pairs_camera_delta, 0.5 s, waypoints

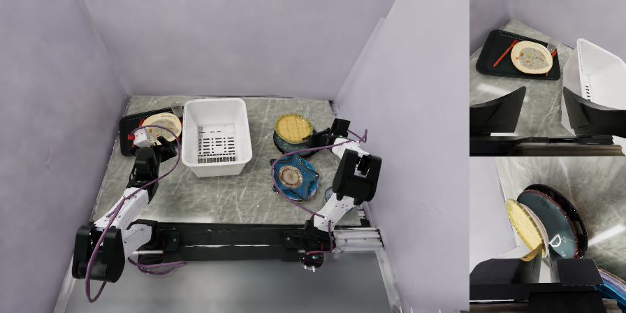R 335 -77 1074, -19 -20 96, 30 92 25, 15. L -304 -43 941, -12 -70 70, 93 -33 -16, 86. Camera 959, 3 -51 -86

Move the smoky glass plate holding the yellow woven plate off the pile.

R: position x=+0 y=-18 z=-27 rotation rx=+2.2 ry=-0.3 rz=-0.3 grip=-15 | L: position x=+0 y=+0 z=+0
